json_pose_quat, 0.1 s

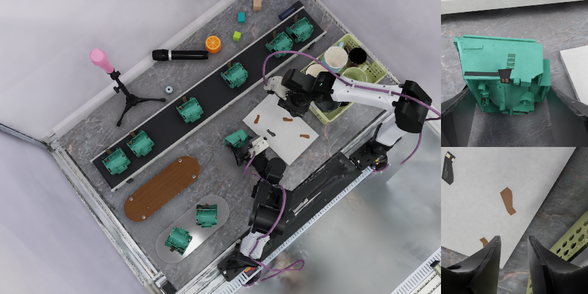R 284 -141 84, 22 24 -95, 50 -86 -10, 26. L 313 70 46, 98 -5 -18, -7 -100 -7, 64. Camera 138 300 1402, 15 -12 -98, -62 -78 0
{"right": {"position": [0.284, -0.141, 0.084], "rotation": [0.089, -0.955, -0.247, -0.137], "gripper": 0.026}, "left": {"position": [0.313, 0.070, 0.046], "rotation": [0.007, -0.767, 0.048, -0.640], "gripper": 0.064}}

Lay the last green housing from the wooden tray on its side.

{"right": {"position": [0.288, -0.127, 0.079], "rotation": [0.085, -0.926, -0.324, -0.173]}, "left": {"position": [0.317, 0.062, 0.048], "rotation": [-0.008, -0.758, 0.020, -0.652], "gripper": 0.045}}
